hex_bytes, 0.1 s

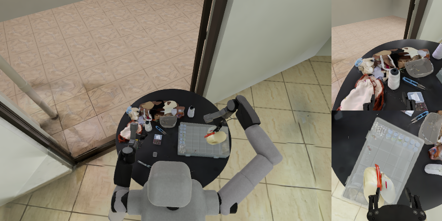R 303 1127 591, -29 96 -2, -29 -7 95, 64. L -186 1200 581, 13 55 82, 99 -1 -15, 70. Camera 1327, -1 85 53, 100 1 0

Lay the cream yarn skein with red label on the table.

7B97ED7F482E7C47B119F800800800800800800000
